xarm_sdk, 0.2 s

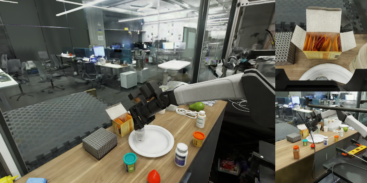R 658 14 81, 74 2 -67, 2 -100 -1, 48. Camera 300 416 472, 63 -69 -36, -75 -66 -2
arm.set_servo_cartesian([657.8, 14.0, 80.7, -179.5, -47.5, 0.6])
arm.set_gripper_position(551)

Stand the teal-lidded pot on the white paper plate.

arm.set_servo_cartesian([648.7, 14.2, 135.5, -179.5, -49.2, 0.6])
arm.set_gripper_position(850)
